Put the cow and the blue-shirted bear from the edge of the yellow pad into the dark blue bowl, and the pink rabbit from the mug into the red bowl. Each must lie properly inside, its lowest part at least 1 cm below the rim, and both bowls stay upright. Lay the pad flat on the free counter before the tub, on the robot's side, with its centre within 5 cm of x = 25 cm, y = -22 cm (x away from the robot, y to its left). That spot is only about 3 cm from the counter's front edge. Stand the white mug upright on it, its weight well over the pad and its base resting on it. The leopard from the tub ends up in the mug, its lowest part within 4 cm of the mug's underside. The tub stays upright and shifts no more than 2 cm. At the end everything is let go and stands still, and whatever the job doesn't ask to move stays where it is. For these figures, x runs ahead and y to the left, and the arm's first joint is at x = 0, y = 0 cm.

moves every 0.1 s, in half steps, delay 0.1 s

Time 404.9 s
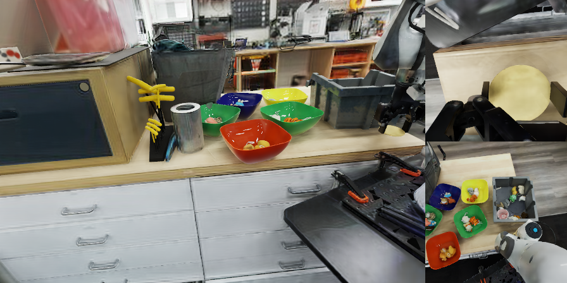C528 R644595419500600504400500501071e626434362

R503526498
R505524496
R505522496
R505518496
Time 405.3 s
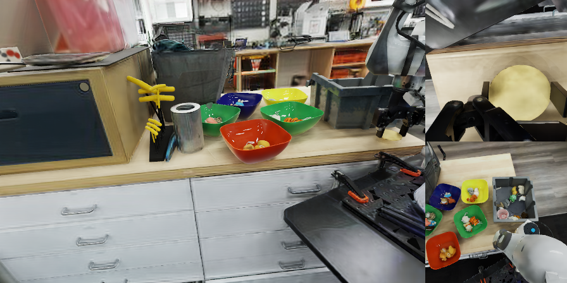C528 R644598419500600503400500501071e626436367

R505516496
R505514496
R504512495
R504508495
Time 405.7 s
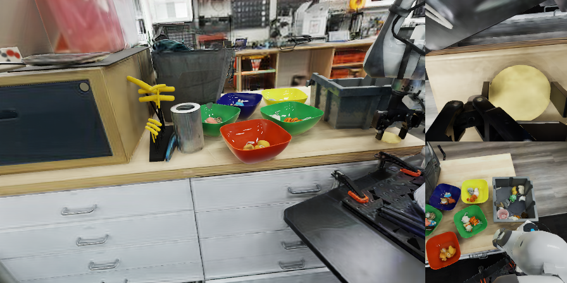C528 R644600419500600503400500501071e626437370

R502506496
R502502496
R502500496
R504500495502500499514
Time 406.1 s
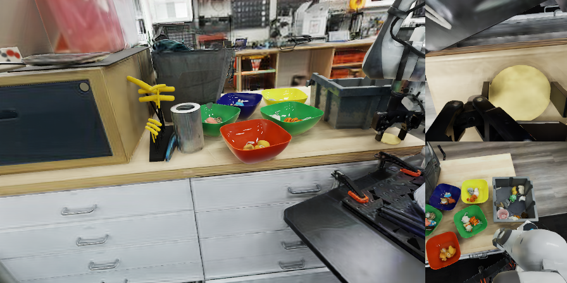C528 R644601419500600503400500501071e627438371

R504500495502500499514
R503500493502498499514
R501500494500498500507
R501500494
